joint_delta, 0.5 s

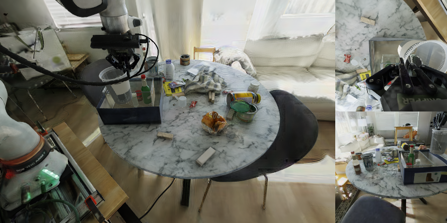R joints -14 -21 5 -142 6 121 -56, 416 -55 274, -1 6 -100, -67 74 5, 4. Camera 125 -572 576, 52 52 -68, 67 -74 -6

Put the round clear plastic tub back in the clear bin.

R532556555563509487599496
